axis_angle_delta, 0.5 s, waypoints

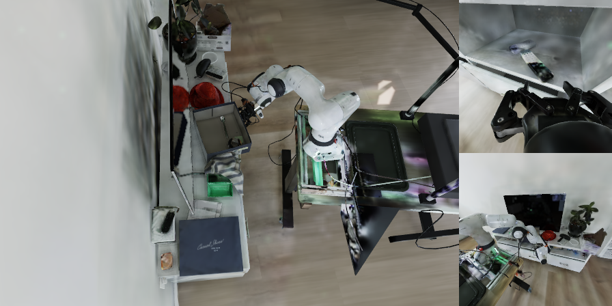R 454 -325 40, 74 45 -51, 52 -85 -1, 87. Camera 410 802 1783, 3 -46 -89, -100 -8 1

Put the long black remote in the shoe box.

position: 5.5 3.3 -2.3; rotation: -0.58 0.72 -0.37 2.0; gripper: 8.7
